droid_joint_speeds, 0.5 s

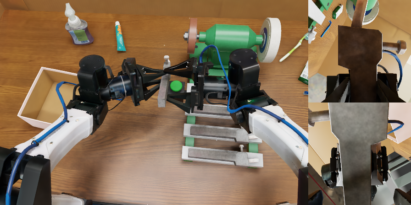R joints 18 88 50 20 -65 103, 317 17 255, 11 99 -12, -48 -5 -87, 74. L joints -12 86 44 27 57 -104, 348 32 239, 35 -93 -14, 48 5 88, 25. Camera -4 2 846, 42 7 -91, 5 -100 -6

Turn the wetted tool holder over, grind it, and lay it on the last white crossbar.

[0.00, -0.01, -0.03, 0.07, 0.03, 0.03, 0.66, 0.00, 0.00, 0.00, 0.00, 0.01, 0.00, 1.00]
